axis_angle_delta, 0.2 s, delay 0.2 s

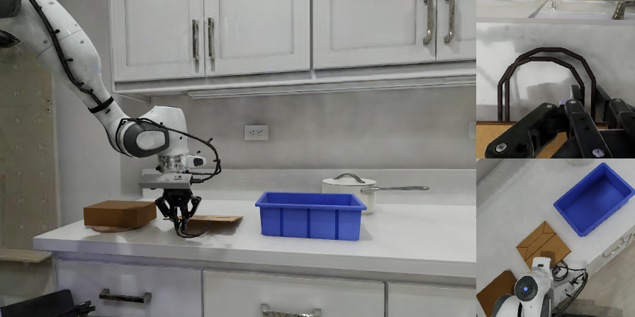R 463 63 34, 12 10 -99, -68 73 -1, 14. Camera 104 -696 267, 60 80 -5, 80 -60 -2

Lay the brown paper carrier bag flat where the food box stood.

position: 0.0 -0.8 -1.9; rotation: -0.58 0.77 -0.25 4.8; gripper: 0.4
